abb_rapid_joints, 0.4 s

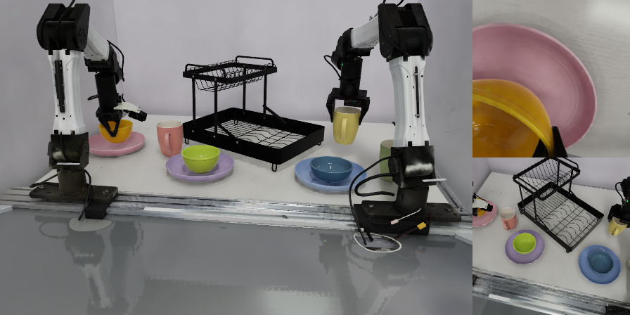R joints 15 111 91 -61 5 28, 396 -303 122, 18 -3 -98, 20 98 1, 81. L joints 5 102 68 -50 0 82, 337 433 71, 10 2 -99, -97 -21 -10, 4. Camera -853 -112 498, 92 11 -38, 12 -99 0
T_ROB_R: MoveAbsJ [15.2,110.7,91.4,-60.7,4.6,27.9], vmax, fine, tool0;
T_ROB_R: g_MoveTo 80.9;
T_ROB_L: MoveAbsJ [5.2,102.4,68.3,-50.1,-0.3,82.2], vmax, fine, tool0;
T_ROB_L: g_MoveTo 4.0;

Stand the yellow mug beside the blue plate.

T_ROB_R: MoveAbsJ [15.3,111.3,91.4,-60.6,5.0,27.9], vmax, fine, tool0;
T_ROB_R: g_MoveTo 39.6;
T_ROB_L: MoveAbsJ [6.1,104.4,65.8,-46.1,-0.1,80.9], vmax, fine, tool0;
T_ROB_L: g_MoveTo 0.0;
